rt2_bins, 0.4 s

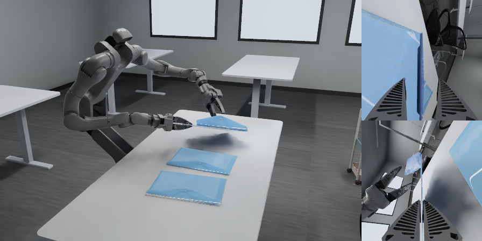R 392 104 128, 76 61 -23, 3 -39 -92, 5. L 552 181 178, 58 -60 -56, 49 -29 82, 78. Camera 982 -1666 838, -32 88 -34, 94 34 0

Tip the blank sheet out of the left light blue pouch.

0 133 123 136 155 152 121 254 148 102 144 129 128 132 0
